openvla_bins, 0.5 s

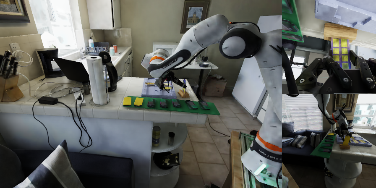R 299 -59 981, 83 48 30, -14 -34 93, 48. Camera 460, 1 -89 -45

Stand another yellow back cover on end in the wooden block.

129 132 125 150 127 131 22
